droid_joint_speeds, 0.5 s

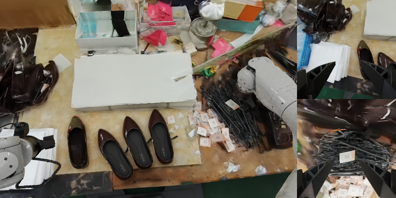R joints -32 -36 5 -59 159 16 -62, 442 -434 59, 2 -10 -99, -90 -44 2, 69. L joints 48 8 -16 -139 -120 20 58, 290 349 197, 37 19 -91, 17 -98 -13, 80. Camera 101 -20 915, 41 -3 -91, -8 -100 0

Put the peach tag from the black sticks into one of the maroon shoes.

[0.00, -0.01, -0.01, 0.01, -0.01, -0.01, 0.00, 0.32, -0.07, 0.16, -0.07, -0.04, -0.11, 0.12, -0.05, 0.01]
